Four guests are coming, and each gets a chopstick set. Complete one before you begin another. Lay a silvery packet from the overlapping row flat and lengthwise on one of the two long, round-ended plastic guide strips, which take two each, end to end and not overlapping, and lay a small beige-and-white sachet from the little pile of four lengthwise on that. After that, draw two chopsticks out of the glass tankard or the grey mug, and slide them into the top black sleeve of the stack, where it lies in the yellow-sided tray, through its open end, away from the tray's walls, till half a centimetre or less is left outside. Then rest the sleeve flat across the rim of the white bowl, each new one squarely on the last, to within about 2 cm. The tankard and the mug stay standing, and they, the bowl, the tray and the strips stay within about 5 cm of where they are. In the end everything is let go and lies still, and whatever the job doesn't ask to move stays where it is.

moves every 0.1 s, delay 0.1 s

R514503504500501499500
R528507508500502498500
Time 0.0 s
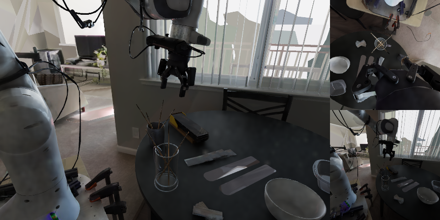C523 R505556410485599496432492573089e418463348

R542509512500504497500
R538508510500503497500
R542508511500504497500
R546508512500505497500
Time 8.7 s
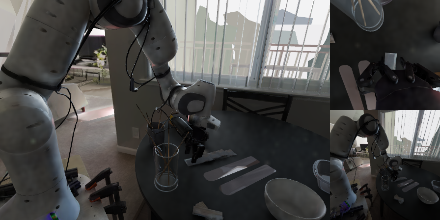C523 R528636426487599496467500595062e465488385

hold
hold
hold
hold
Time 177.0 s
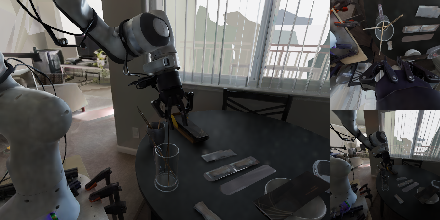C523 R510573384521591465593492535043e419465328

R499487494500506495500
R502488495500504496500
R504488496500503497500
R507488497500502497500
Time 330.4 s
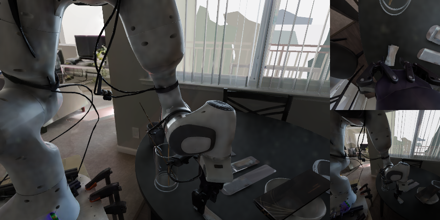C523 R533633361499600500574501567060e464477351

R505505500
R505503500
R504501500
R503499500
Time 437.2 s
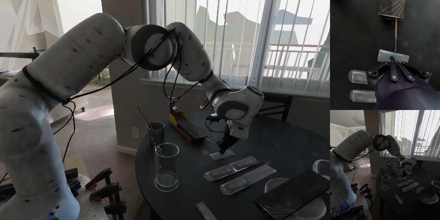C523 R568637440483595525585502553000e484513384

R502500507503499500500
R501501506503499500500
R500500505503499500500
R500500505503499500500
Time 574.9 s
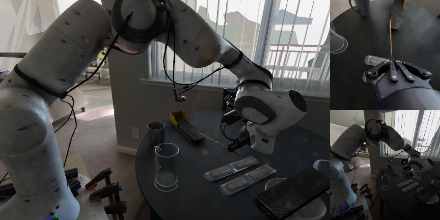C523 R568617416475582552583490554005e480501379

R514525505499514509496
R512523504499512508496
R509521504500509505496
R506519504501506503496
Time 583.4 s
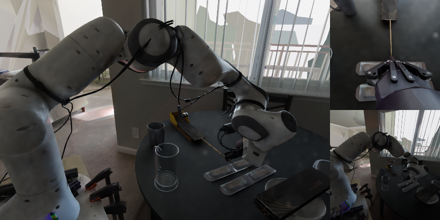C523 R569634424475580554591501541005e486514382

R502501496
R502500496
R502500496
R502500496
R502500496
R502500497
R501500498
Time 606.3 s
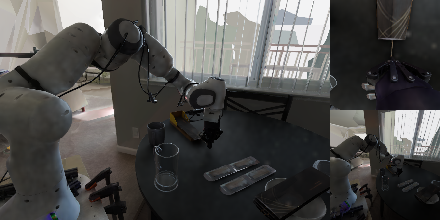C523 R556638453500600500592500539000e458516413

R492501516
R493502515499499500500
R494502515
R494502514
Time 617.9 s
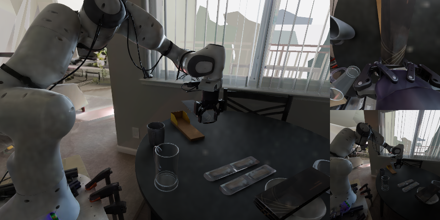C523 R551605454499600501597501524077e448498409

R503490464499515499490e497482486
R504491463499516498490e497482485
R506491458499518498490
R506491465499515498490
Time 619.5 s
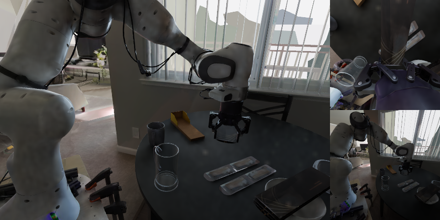C523 R558601406498600499595501469077e450488398

R512492468501516498490
R513493467501517498490
R514492461501519498490
R513493469501515498490e507495488
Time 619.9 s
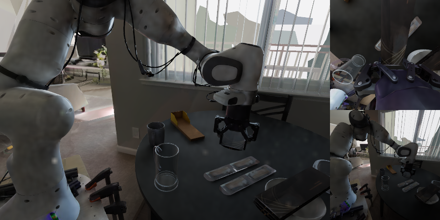C523 R561600395498600499589501455077e451487396

R513493468501515498490
R513493466501517498490
R514493462501518498490
R512492470501515498490
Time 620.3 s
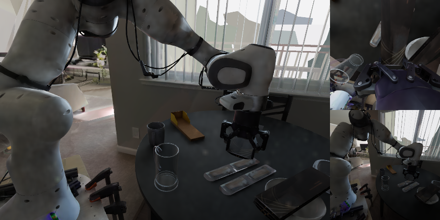C523 R563600383498600499582501443077e454487394

R513493468500516498490
R514494466500517498490
R515494461500519498490
R514495468500515498490
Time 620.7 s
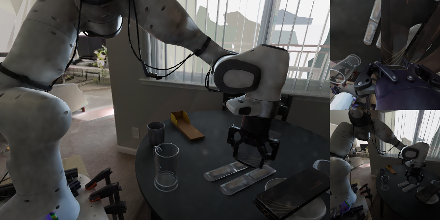C523 R565599372499600500573501432077e457487391

R514497464499516499490
R515499463499517499490
R516500458499518500490
R515500466499515500490
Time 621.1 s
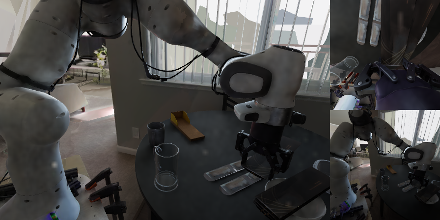C523 R567599361500600501563501422077e460487388

R516506469498514500490
R517510475498513500490
R517514479498512500490
R517515481498511500490
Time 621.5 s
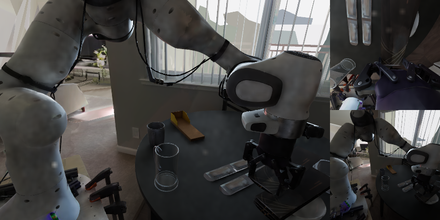C523 R568602351500600502553501415077e464489387

R517511486498509500490
R516511492498506499490
R516510498498504499490
R515509501498503499490
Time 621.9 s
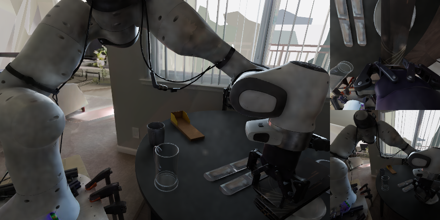C523 R568606346499600501547502412077e467492387

R516509501498502499490
R516509500498502498490
R516509499498502498490
R516509498498502498490
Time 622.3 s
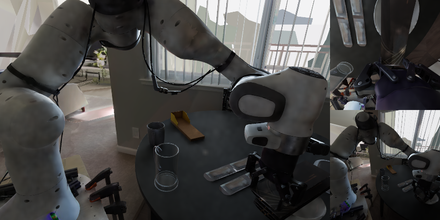C523 R568609347498600501547502412077e469494387

R517506498498502498490
R517503498498502497490
R517500498498502497490
R517499499498502497490
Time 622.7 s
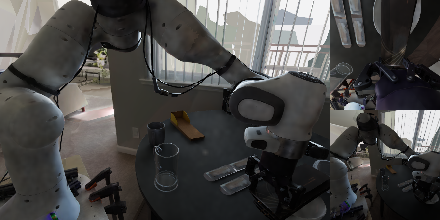C523 R568611347498600501546502411077e469495388

R516499499499501498490
R516499499499501498490
R514500499
R510500498
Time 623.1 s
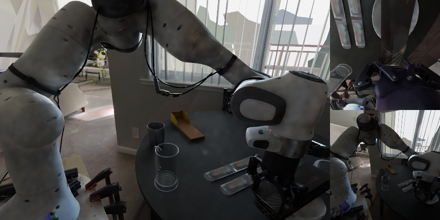C523 R570611347499600501546501411077e470495388

R505501499
hold
hold
hold
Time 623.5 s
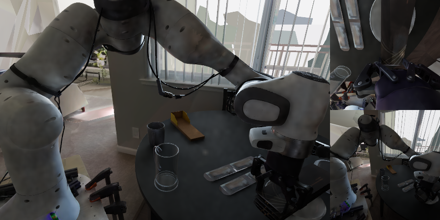C523 R573611346500600500545500411077e471496387

hold
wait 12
R499499500500500500514
R499498501500500500512
R499498500500500500512
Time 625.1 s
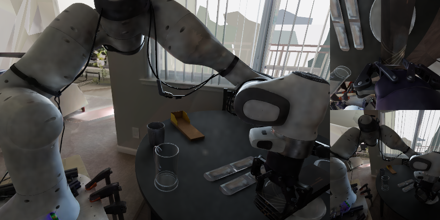C523 R573611346500600500545500411080e471497387

R499498500500500500506
R498493500
R498487500
R496475500
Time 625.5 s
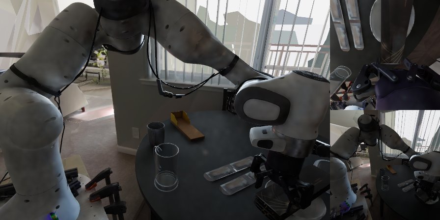C523 R573610346501600500545500411089e471496387

R493466500
R486456498
R480449496
R481462498
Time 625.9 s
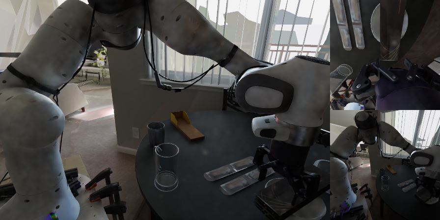C523 R573601345502600500545499411089e468492387

R485477500
R488491502
R491499501499500503500
R493501501498500503500
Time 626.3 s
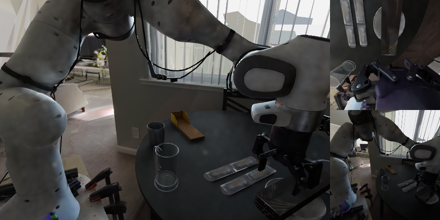C523 R571593345503600502545500411089e463487385

R495500501498500503500
R496499501
R498498500
R500498499
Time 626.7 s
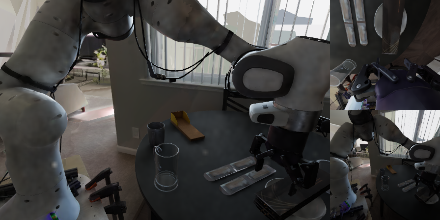C523 R569594345500600500545500411089e463487385

R501498499
R502498499
R502499500
R502499500
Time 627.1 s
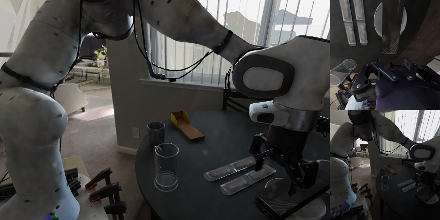C523 R569593345500600500545500411089e463487385

R502499500
hold
hold
hold
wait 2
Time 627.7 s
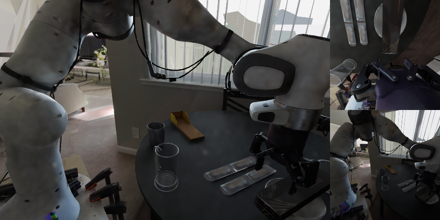C523 R569593345500600500545500411089e463487385

hold
hold
hold
hold
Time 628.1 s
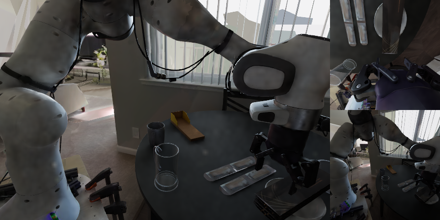C523 R569593345500600500545500411089e463487385

hold
hold
hold
hold
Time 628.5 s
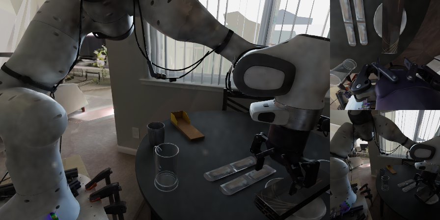C523 R569593345500600500545500411089e463487385

done
